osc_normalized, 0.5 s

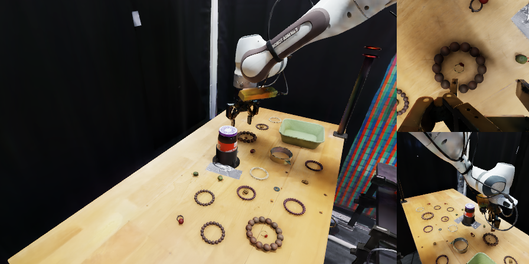R 703 -60 78, -1 0 -100, 56 83 -1, 74. Camera 357 658 484, 55 -67 -50, -78 -63 -1

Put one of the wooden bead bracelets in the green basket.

[-0.007, 0.005, -0.188, 0.005, -0.006, -0.003, 0.27]
